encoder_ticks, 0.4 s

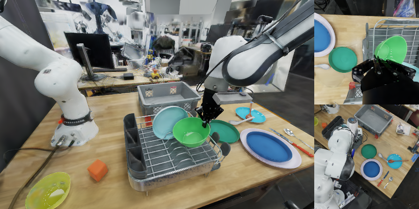R joints -4 29 27 -119 -9 142 28, 516 237 153, -11 8 -99, 2 100 8, 4. Camera 170 565 528, 81 -24 -54, -27 -96 2
2002,2379,2353,693,1946,3659,2362,4

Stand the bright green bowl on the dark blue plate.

1980,2319,2379,674,1977,3617,2345,0
